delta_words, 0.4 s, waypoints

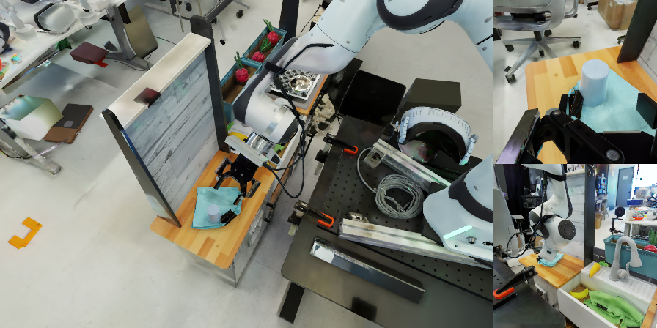R -65 771 400, -56 53 -64, -76 0 66, 77. Camera 854, 0 83 56, 100 0 0

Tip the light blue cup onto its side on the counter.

R left 16 down 17 near 19 tipaway 0 close 1
